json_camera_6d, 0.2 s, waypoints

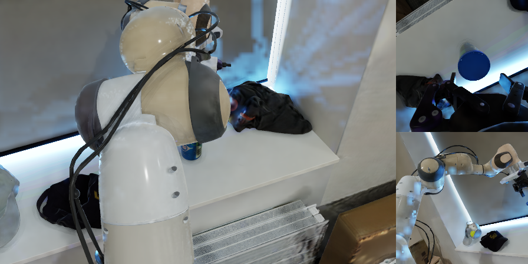R -23 -115 1128, -2 72 70, -99 -9 6, 88. Camera 907, 0 -75 -66
{"arm": {"position": [-0.023, -0.115, 1.128], "rotation": [-0.106, 0.690, -0.716, -0.994, -0.090, 0.060], "gripper": 0.088}}

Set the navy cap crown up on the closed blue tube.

{"arm": {"position": [-0.022, -0.117, 1.129], "rotation": [-0.106, 0.690, -0.716, -0.994, -0.086, 0.065], "gripper": 0.088}}
